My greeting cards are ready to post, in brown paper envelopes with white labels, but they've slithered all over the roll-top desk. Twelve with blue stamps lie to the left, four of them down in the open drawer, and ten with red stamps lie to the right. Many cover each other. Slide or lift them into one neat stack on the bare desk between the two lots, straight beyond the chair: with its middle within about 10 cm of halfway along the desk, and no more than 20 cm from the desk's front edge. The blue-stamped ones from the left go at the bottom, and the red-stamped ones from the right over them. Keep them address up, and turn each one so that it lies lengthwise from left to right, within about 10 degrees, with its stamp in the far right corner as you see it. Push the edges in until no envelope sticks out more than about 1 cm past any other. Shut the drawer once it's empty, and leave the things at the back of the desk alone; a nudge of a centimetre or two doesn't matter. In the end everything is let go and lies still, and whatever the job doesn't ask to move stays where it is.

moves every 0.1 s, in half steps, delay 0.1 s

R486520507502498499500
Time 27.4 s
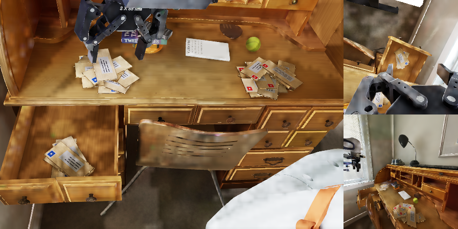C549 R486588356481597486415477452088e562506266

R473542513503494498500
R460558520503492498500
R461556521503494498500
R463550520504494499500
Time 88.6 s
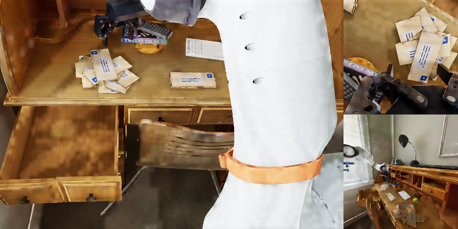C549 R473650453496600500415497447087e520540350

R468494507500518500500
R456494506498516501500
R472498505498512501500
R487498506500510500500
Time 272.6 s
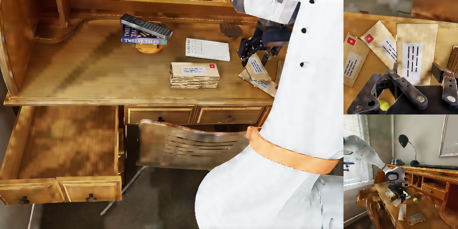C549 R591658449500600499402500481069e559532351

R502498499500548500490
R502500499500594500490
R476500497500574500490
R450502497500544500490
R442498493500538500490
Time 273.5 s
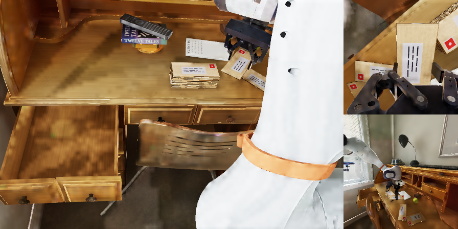C549 R575657447500600499420500559069e548530349

R447496493502538499490
R448498491502538499490
R448498491500538500490
R449500493500538500490
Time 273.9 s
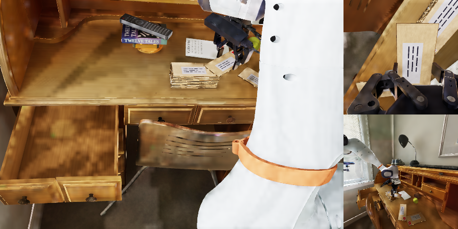C549 R565656446500600499437501578069e543528347

R449500493500538500490
R447502493500538500490
R447502493501538502490
R449504493501538502490
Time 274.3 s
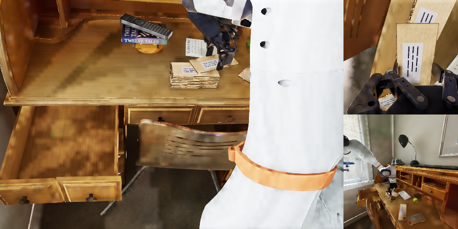C549 R554656445500600499462501593069e537528346

R452506494500536500490
R471504496500522500490
R477510498500514500490
R482514498500514500490
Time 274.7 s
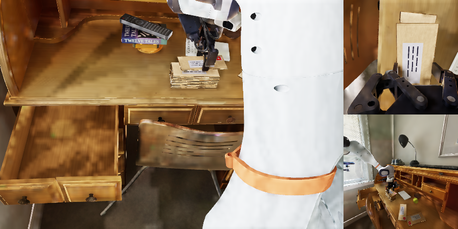C549 R545657444500600499483500598069e532528345

R474514498500512500490
R480510499500508500490
R496510501
R500514500
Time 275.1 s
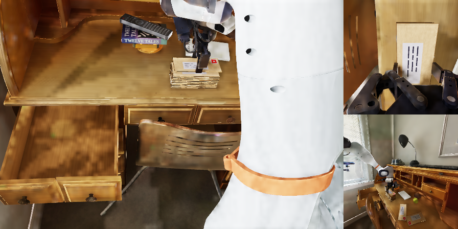C549 R541659443500600499490501599069e530529345

R494518502
R492518503
R497514502
R498512501
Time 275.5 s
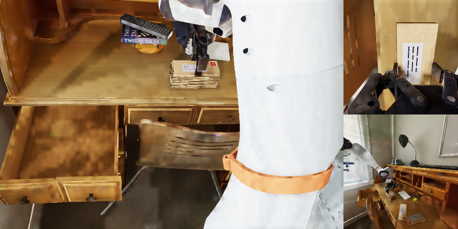C549 R541662443500600499490501600069e529530346

R498508501501500502519
R498504501501500502519
R498502501501500502519
R500502500500500500511
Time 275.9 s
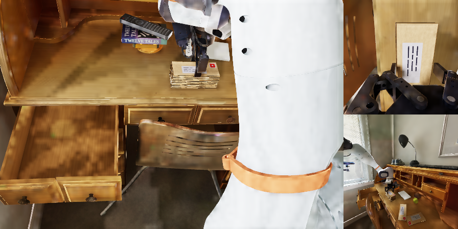C549 R540663443500600500490500600081e529531346

hold
hold
hold
R506484501
R511466502
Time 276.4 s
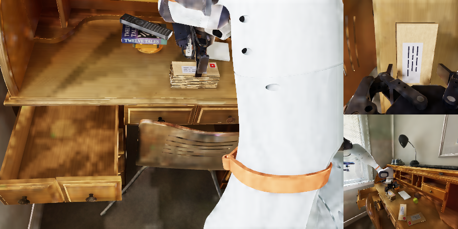C549 R540663443500600500490500600088e530531346

R531460503500486500500
R544468501500472500500
R554484502500468500500
R551488504500464500500
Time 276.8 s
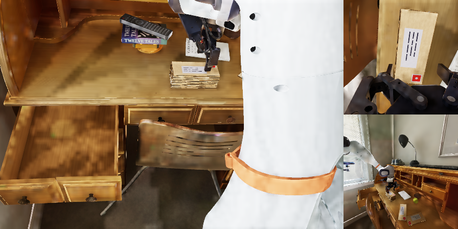C549 R549657444500600500474500597088e534528345

R547490505500462500500
R549492505500464500500
R551494504499464498500
R551492507501464497500
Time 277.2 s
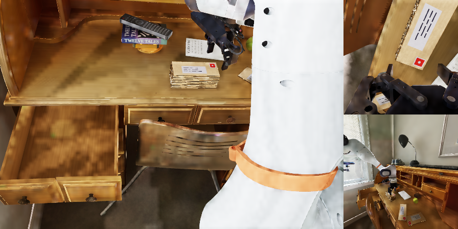C549 R559655445500600501451500587088e539527346

R549494505500464500500
R551494504500464500500
R552494506500464500500
R549494505501462497500
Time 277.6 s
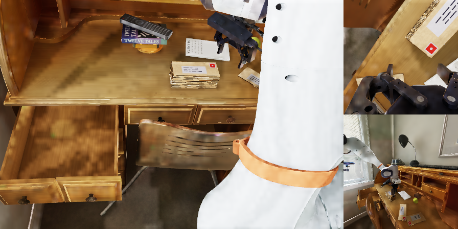C549 R570654447501600501429500570088e544528347

R548496506500462500500
R552498506500464500500
R553498507499464498500
R551496507501464497500
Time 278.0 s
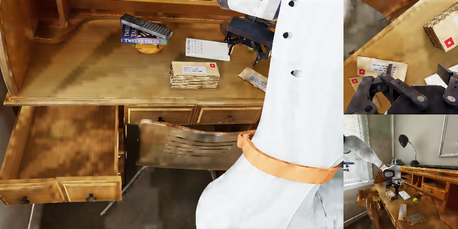C549 R581654448501600502412500548088e550528348

R547496509501464497500
R552496509500464500500
R532500505499480498500
R525498505499482498500
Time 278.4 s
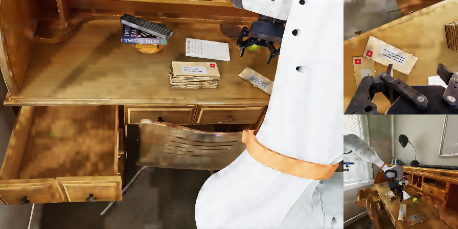C549 R591653449501600503403501524088e555529349

R522498504499476498500
R534498504500478500500
R526500502500488500500
R512498504500490500500
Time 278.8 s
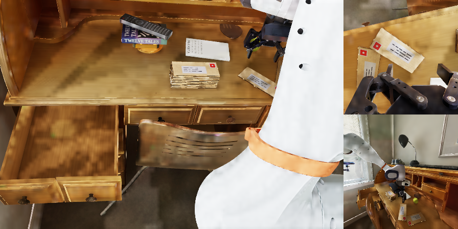C549 R597653450501600503400501509088e559530349

R508498504499488498500
R520498501499490498500
R520500501499490498500
R514498503500490500500
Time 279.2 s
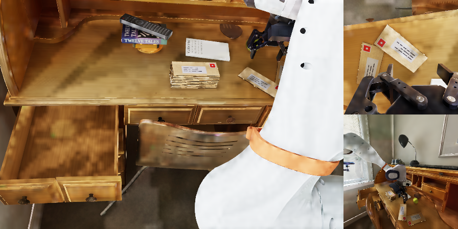C549 R599652450502600503400502502088e560531349

R514500503500490500500
R513498501499492498500
R506500501498450497500
R500500500497404495500
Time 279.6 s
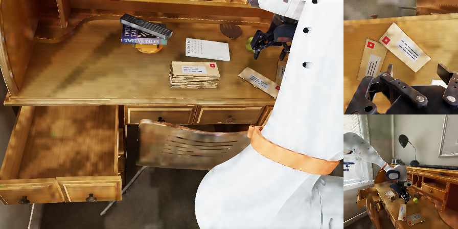C549 R601652451502600503401503488088e562531349

R503498501496394498500
R508496497498396497500
R500496500499442498500
R499498498500488500500
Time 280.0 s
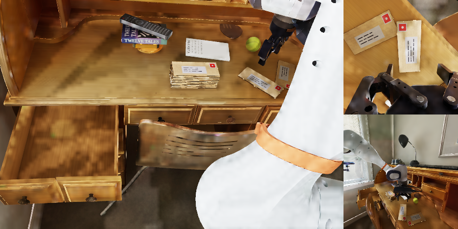C549 R602652451502600503433504426088e566531348

R499500498
hold
hold
hold
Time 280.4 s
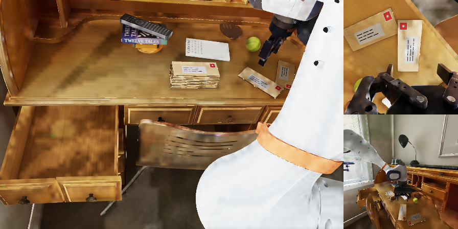C549 R601652451502600503435504424088e567531348

hold
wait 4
R505522497
R509544496
R512564497
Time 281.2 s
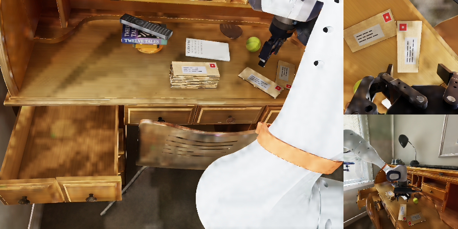C549 R602654450502600503435504424088e567532349

R512564499
R507556500
R505554504
R503550505
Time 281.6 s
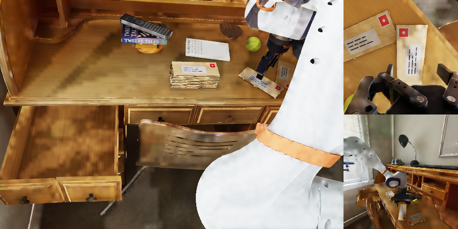C549 R604667449503600503435504424088e569537353

R502544506
R502532506
R500526507
R501518504
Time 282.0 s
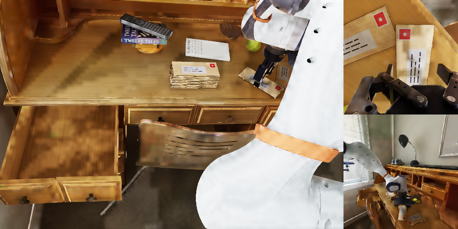C549 R604676449503600503435504424088e570542356

R501514504
R499506503500500500495
R498502504500500500495
R498502504500500500460
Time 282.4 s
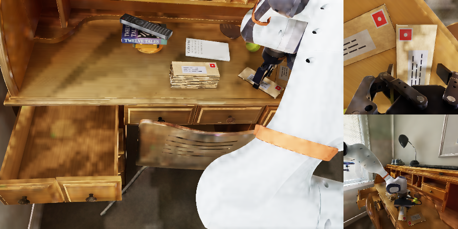C549 R604677449503600503435504424084e570544356

R502502503500500500460
R504502502500500500461
R501502502500500500471
R500492500500500500471
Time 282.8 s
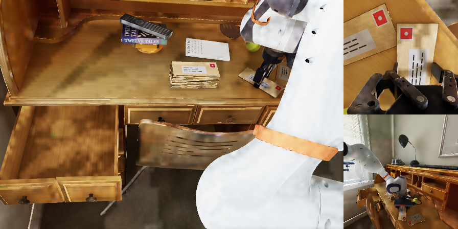C549 R604677450503600503435505424069e570543356

R500480500500500500471
R494456499
R492440496497500502490
R483432492
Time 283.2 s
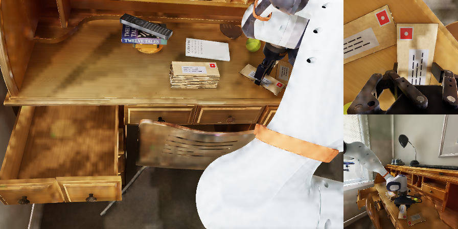C549 R604672450503600503435504424069e569541355

R479434495495500503490
R478442496
R481448496495500503490
R491472497
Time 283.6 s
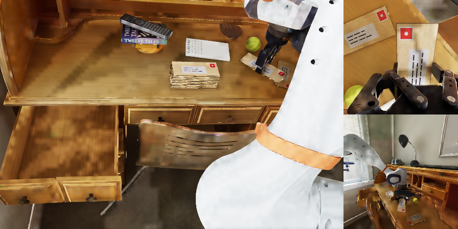C549 R600658450501600500435501424069e567534351

R498492497
hold
hold
hold
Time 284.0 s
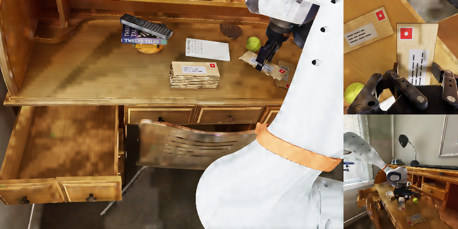C549 R599657449500600499435500424069e567533350

hold
R474498498500490500490
R452496496500480500490
R433496494500476500490
R436496490502476499490
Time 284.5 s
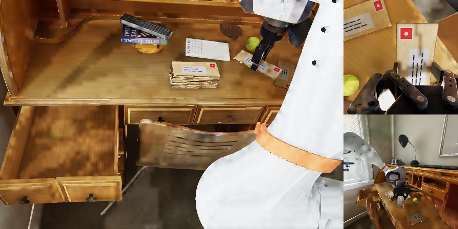C549 R592656449500600499443499418069e565532349

R438496491500474500490
R436496490500474500490
R435496493500474500490
R437496489500474500490
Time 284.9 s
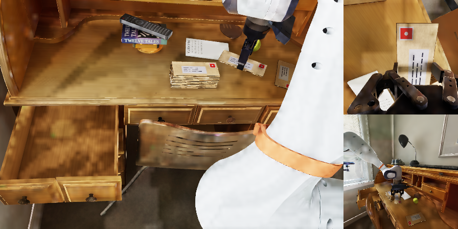C549 R577656448500600499462500407069e561528347

R438496491500474500490
R437496492500474500490
R435498493502474499490
R437500492502474499490
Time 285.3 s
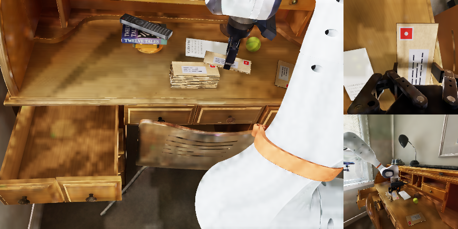C549 R564655446500600499479500402069e558526346

R438500491500474500490
R439502493500474500490
R441506494500476500490
R448508494500480500490
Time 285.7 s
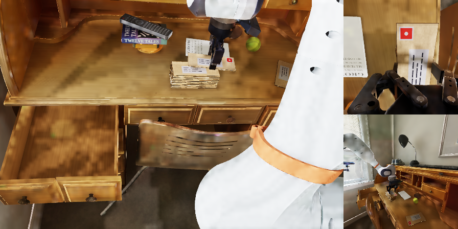C549 R551655445500600500499500400069e554525345

R468506495500486500490
R477510498500492500490
R479514497500494500490
R477514498
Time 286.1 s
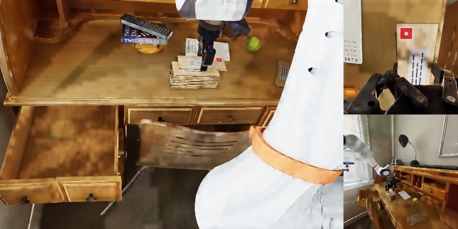C549 R543657444500600500508500400069e553526345

R486508500500496500490
R496510501
R497514499
R496518501
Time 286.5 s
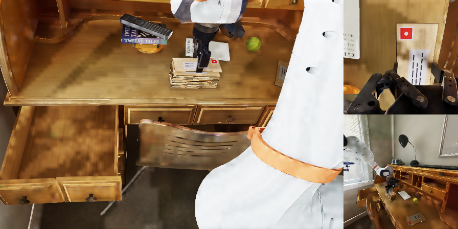C549 R541659444500600500510500401069e552526346

R497514502
R497510502
R499510503
R501508502502500499519
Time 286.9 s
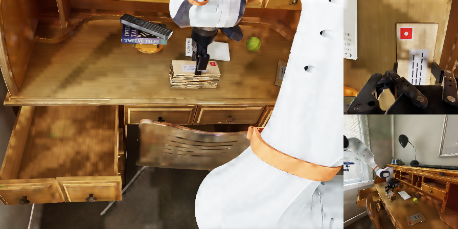C549 R540662444500600500510500401069e552528347

R501504502502500499519
R500500500499500498519
R500500500499500498512
hold
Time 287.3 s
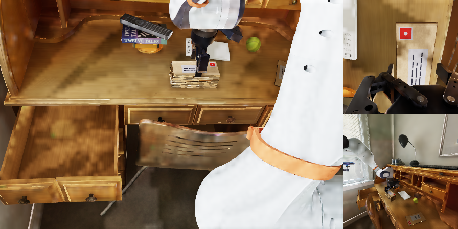C549 R540662444500600500510500401087e552528347

hold
hold
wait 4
R507482503
R512464504
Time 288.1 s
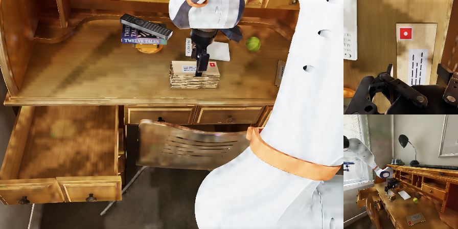C549 R540662444501600500510500401088e552528347

R535458505498514501500
R553468507498528501500
R564486512500536500500
R558494514501538502500
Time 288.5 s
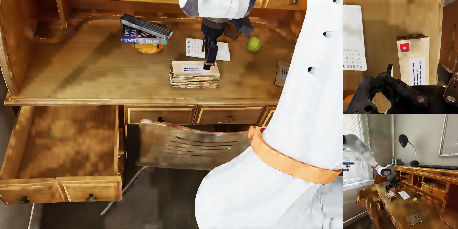C549 R551655446501600500492500400088e554526346

R553496515499536503500
R561496515498536501500
R561496515498538501500
R556498515500538500500
